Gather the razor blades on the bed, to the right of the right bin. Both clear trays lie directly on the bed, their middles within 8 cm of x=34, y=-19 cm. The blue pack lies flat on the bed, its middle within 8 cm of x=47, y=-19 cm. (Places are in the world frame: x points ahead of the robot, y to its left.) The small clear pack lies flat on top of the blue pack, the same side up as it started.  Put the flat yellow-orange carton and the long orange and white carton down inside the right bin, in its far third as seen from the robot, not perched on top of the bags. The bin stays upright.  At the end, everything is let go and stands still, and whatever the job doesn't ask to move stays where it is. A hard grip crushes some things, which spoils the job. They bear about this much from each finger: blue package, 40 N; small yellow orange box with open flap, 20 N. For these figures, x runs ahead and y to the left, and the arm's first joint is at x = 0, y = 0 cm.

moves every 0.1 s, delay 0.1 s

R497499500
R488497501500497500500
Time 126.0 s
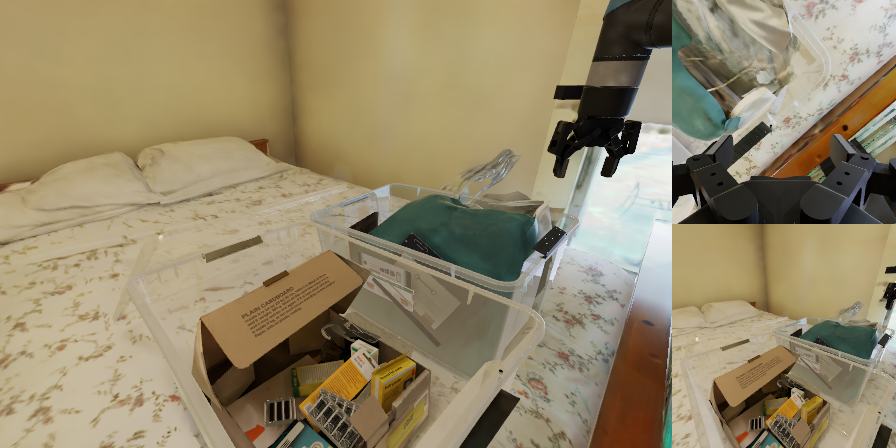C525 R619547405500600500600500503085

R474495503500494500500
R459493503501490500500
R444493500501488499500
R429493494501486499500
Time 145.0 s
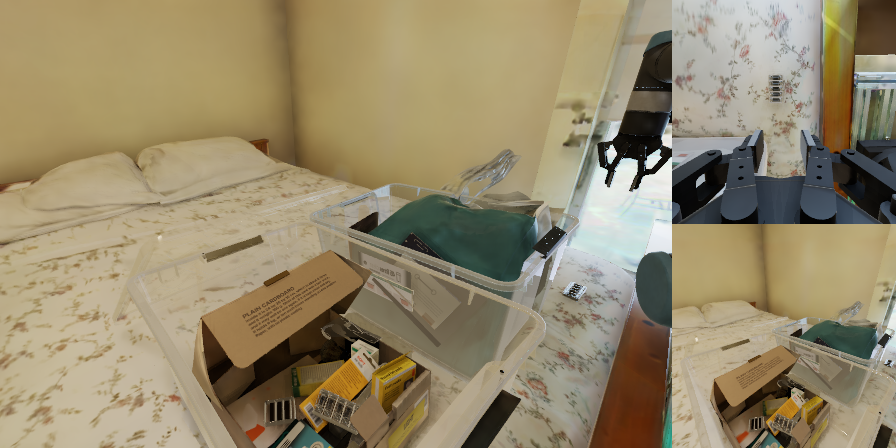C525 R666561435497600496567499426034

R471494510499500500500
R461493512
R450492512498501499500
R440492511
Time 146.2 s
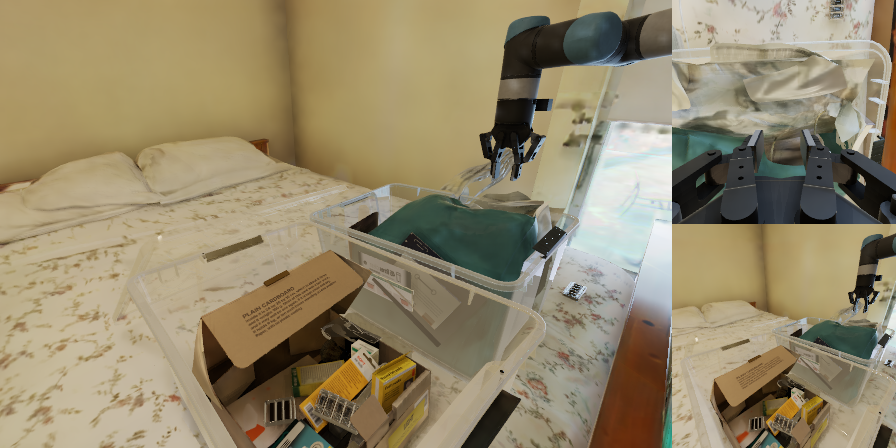C525 R592554433501600490565492424034

R398504434499501496500
R403505424499501496500
R411507416500500496500
R419508410500500496500
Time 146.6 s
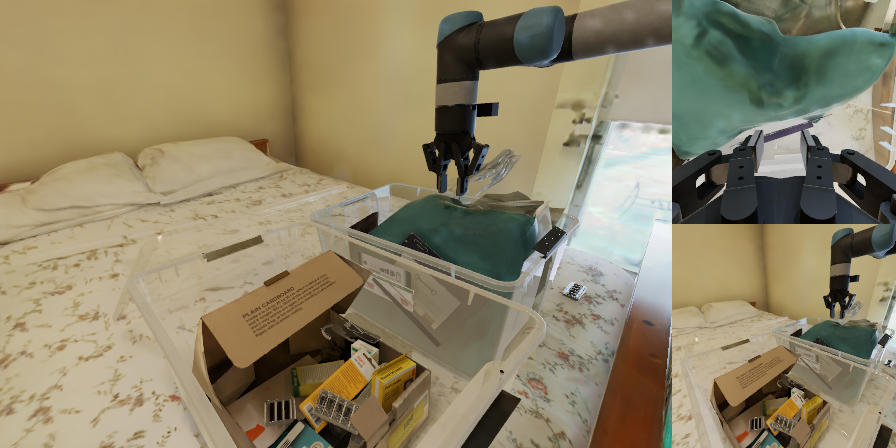C525 R556555408506599489564488424034

R430509406500501496500
R441509406500501496500
R452510409501501497500
R461510416501500497500
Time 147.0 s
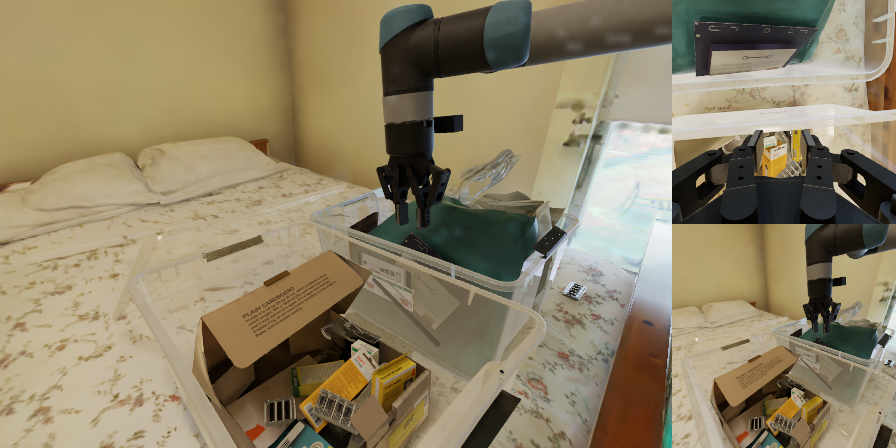C525 R531558374511599489562485423034

R471509426501501498500
R478507438501500498500
R486506453
R491504471
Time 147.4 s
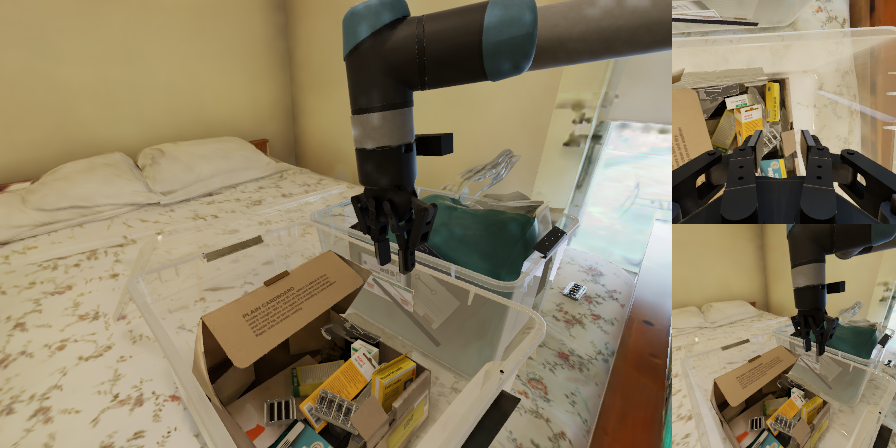C525 R521561348513599491562485423034

R497503488
R499501497
hold
hold
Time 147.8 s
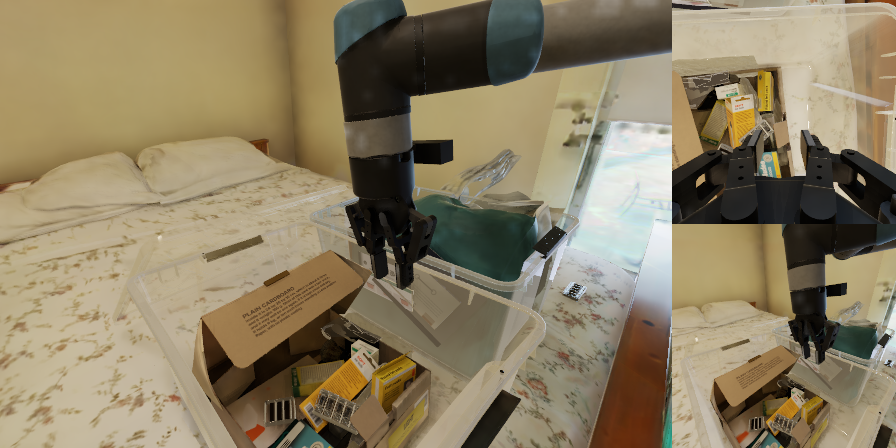C525 R519561343513599491562485423034

hold
R498513502
R496544507500501499500
R497580512
R503602515
R510597514500501500500
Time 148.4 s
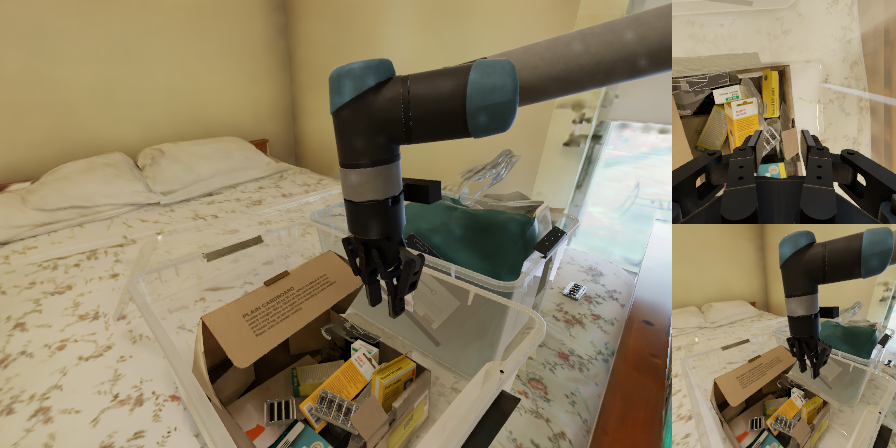C525 R518580346514599491561484422034

R511570509
R507533504
R503510502
R502502501
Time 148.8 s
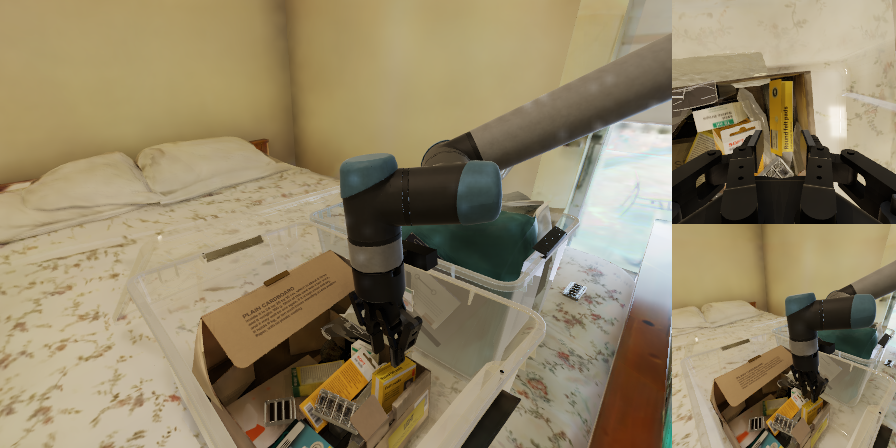C525 R521602348513599491560484422034

R501501501
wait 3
R501506500
R502510500500500501500
R503513500
R502513499
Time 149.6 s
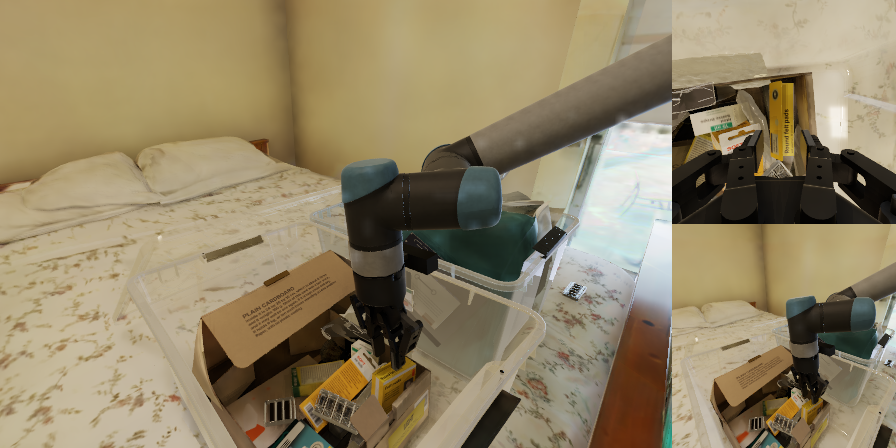C525 R521604348513599491561485422034

R502513499499500501500
R502513499
R502511499
R501510499
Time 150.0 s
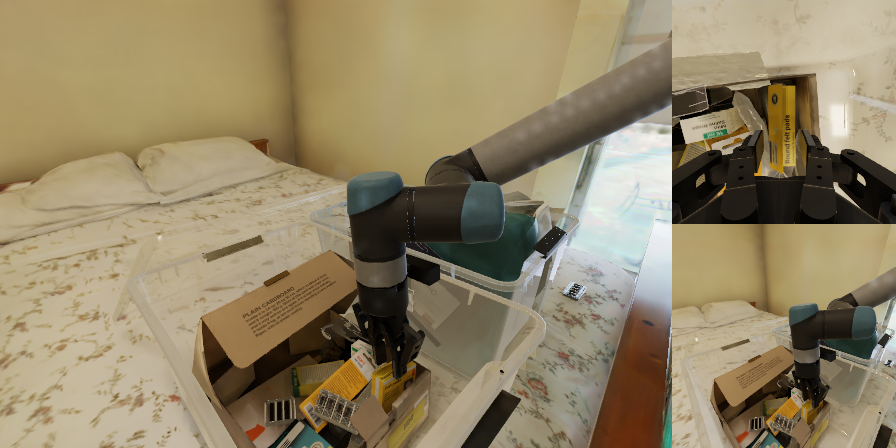C525 R522608348512599490561485422034

R501509499
R501509498
R501506498499500500489
R501503499499500500489
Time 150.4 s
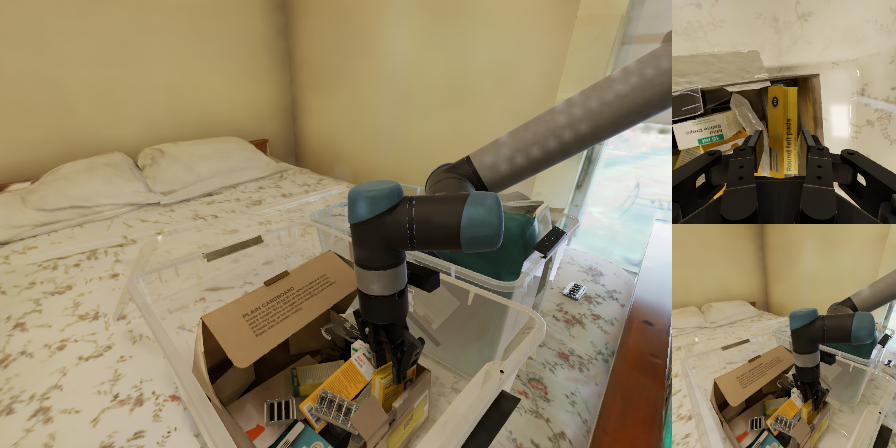C525 R522612348512599490561485422034

R501501499500500500489
hold
hold
hold
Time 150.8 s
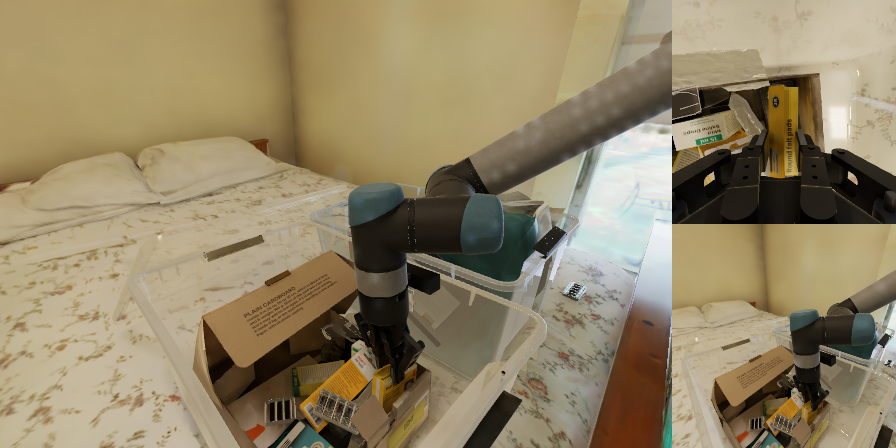C525 R522612348512599490561485422023

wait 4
R499490501
R498480502
R496465504
R495457505
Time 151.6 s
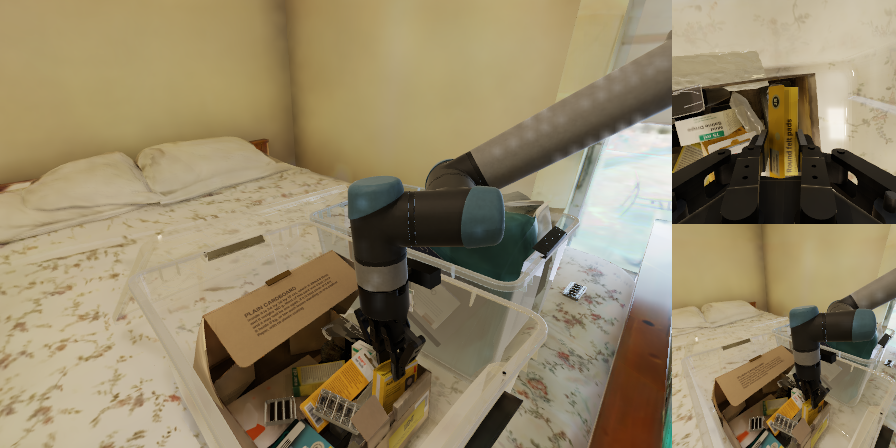C525 R523610348512599490561484422023

R494452506
R494452506
R494445507
R495438508
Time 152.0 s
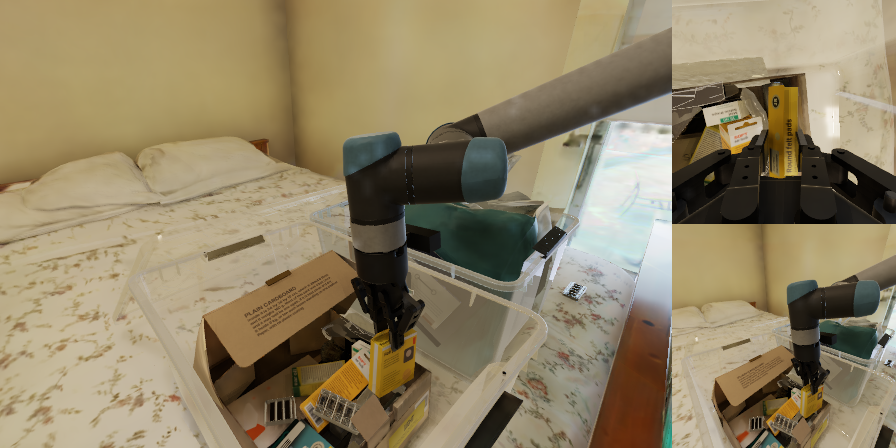C525 R521595349513599489561484422023

R495433508
R495434508
R495434508
R495434508
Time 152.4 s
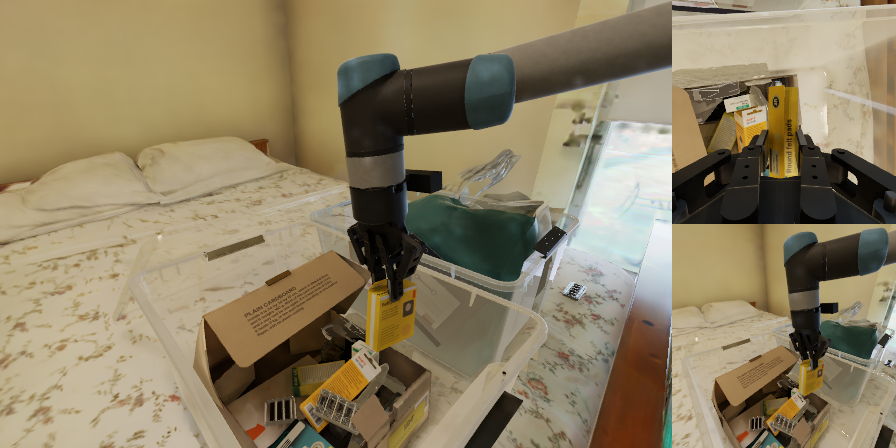C525 R519571352513599489561484422023

R496433508
R496434508
R498456506
R499479503
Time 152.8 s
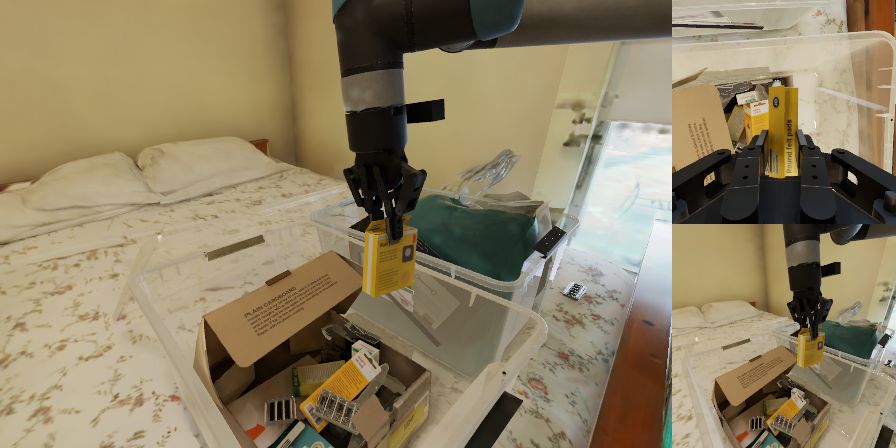C525 R518551354512599489561484422023

R500497502
R500497502
R500497502
R500497501
R500498500
hold
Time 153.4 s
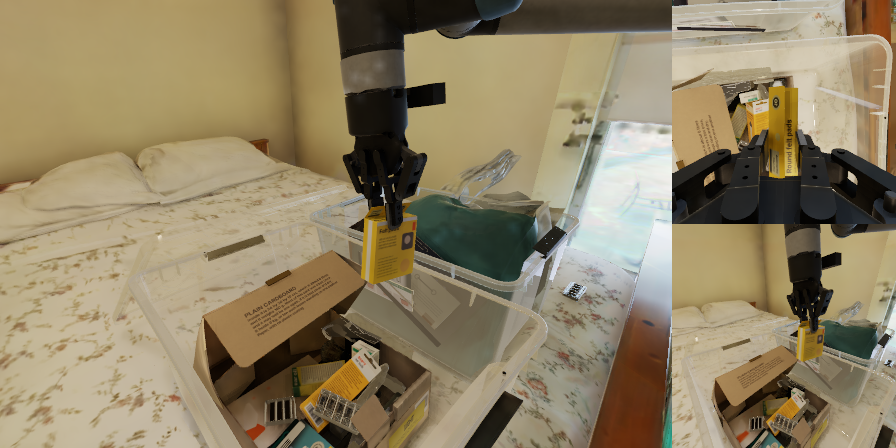C525 R518546354512599490561485422023

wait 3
R498500510500503500500
R495500536501512499500
R493500574502524497500
R496502611504535495500
